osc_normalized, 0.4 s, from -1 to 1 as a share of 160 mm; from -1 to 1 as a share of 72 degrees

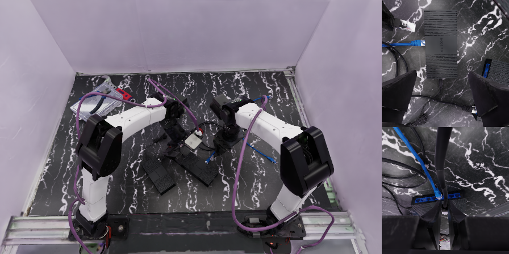R 256 -130 76, 2 -3 -100, -79 -62 0, 10. L 245 -7 76, -49 -54 -68, -75 66 2, 86. Camera -117 -14 843, 53 -1 -84, -2 -100 0

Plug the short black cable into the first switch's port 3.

[0.030, -0.021, -0.165, -0.003, 0.011, 0.022, 1.00, 0.013, 0.004, -0.131, 0.003, -0.003, 0.021, -1.00]
